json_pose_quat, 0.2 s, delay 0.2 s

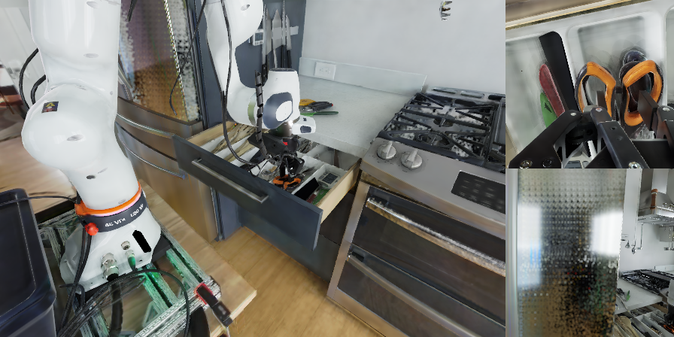R 476 -107 -81, 5 -8 -100, 12 99 -7, 37. Camera -57 -517 426, 55 60 -58, 73 -69 -2
{"arm": {"position": [0.476, -0.107, -0.081], "rotation": [0.027, 0.057, 0.997, -0.037], "gripper": 0.037}}

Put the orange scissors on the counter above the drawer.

{"arm": {"position": [0.477, -0.111, -0.096], "rotation": [0.028, 0.058, 0.997, -0.040]}}
